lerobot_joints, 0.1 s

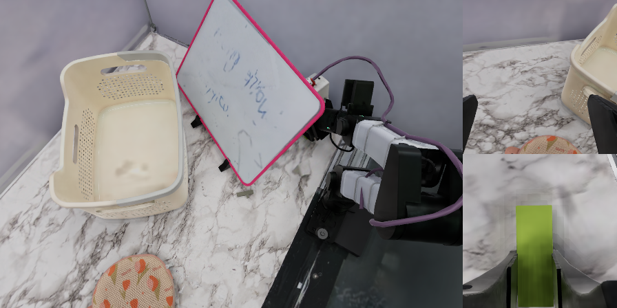R joints -65 60 13 -5 -33 -33, 159 -468 25, 71 -24 -66, -34 -94 -2, 26. L joints -28 52 59 -10 -10 -7, 311 184 381, 96 -28 -6, -27 -96 11, 92. Camera 136 -8 754, 19 -35 -92, -87 -49 1
{"right_j1.pos": -65.1, "right_j2.pos": 60.2, "right_j3.pos": 13.1, "right_j4.pos": -5.0, "right_j5.pos": -33.4, "right_j6.pos": -33.4, "right_grip.pos": 29, "left_j1.pos": -27.7, "left_j2.pos": 51.8, "left_j3.pos": 59.3, "left_j4.pos": -10.4, "left_j5.pos": -9.8, "left_j6.pos": -7.4, "left_grip.pos": 100}

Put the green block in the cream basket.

{"right_j1.pos": -65.0, "right_j2.pos": 60.3, "right_j3.pos": 13.1, "right_j4.pos": -4.3, "right_j5.pos": -33.7, "right_j6.pos": -33.7, "right_grip.pos": 0, "left_j1.pos": -27.7, "left_j2.pos": 51.8, "left_j3.pos": 59.3, "left_j4.pos": -10.4, "left_j5.pos": -9.8, "left_j6.pos": -7.4, "left_grip.pos": 100}
